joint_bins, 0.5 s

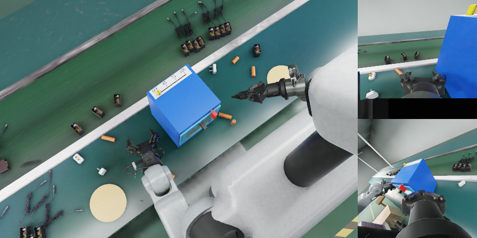R joints -121 49 58 134 58 -34 -27, 279 -156 228, 51 69 -51, 47 -72 -51, 0. L joints 89 -76 -30 -116 -6 34 4, 405 204 85, 79 -14 -60, -18 -98 0, 89. Camera 89 247 1242, 22 -18 -96, -58 -81 1

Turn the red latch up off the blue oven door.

110 137 94 126 132 179 126 0 128 128 128 128 128 128 128 255
